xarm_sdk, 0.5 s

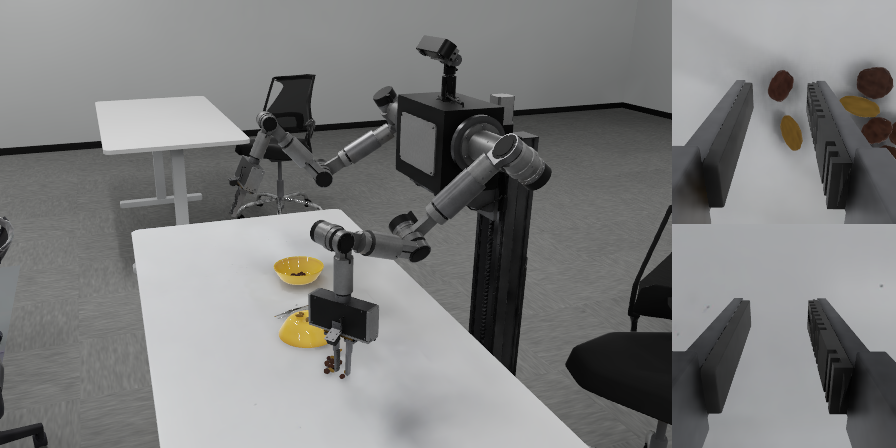R 547 -388 153, 42 0 -91, -1 -100 0, 24. L 470 422 28, 1 1 -100, 59 -81 0, 23. Camera 940 1680 869, -32 -88 -34, -94 34 0
right.set_servo_cartesian([546.8, -387.6, 152.8, 179.9, -24.8, -0.3])
right.set_gripper_position(226)
left.set_servo_cartesian([470.1, 422.1, 28.3, -179.9, -0.7, 35.9])
left.set_gripper_position(210)

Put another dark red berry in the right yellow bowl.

right.set_servo_cartesian([546.8, -387.5, 152.8, 179.9, -24.8, -0.3])
right.set_gripper_position(232)
left.set_servo_cartesian([470.1, 421.9, 14.6, -180.2, -0.9, 35.9])
left.set_gripper_position(174)
